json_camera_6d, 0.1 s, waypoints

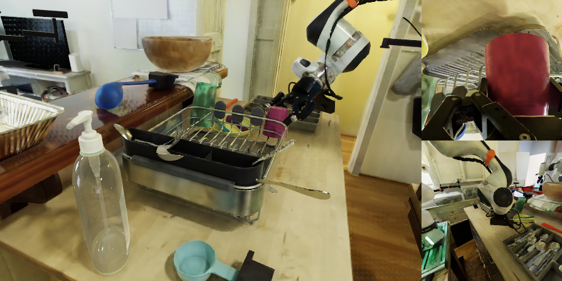R 201 -60 780, -70 71 -13, 49 34 -80, 65. Camera 389, 3 -90 -44
{"arm": {"position": [0.201, -0.060, 0.780], "rotation": [0.521, 0.619, 0.588, 0.492, 0.344, -0.799], "gripper": 0.065}}

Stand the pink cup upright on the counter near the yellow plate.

{"arm": {"position": [0.209, -0.107, 0.771], "rotation": [0.515, 0.620, 0.592, 0.496, 0.348, -0.796], "gripper": 0.025}}
